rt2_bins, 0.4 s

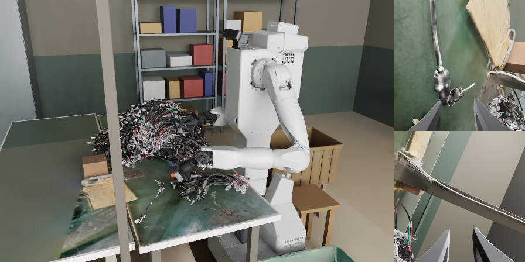R 415 -55 246, 93 35 -3, -12 41 91, 24. L 577 246 86, 71 -36 -60, 48 -39 79, 33. Camera 956 1706 881, -32 -88 -34, -94 34 0

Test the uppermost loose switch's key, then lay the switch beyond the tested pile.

0 128 128 128 128 128 128 186 127 127 131 127 128 127 158
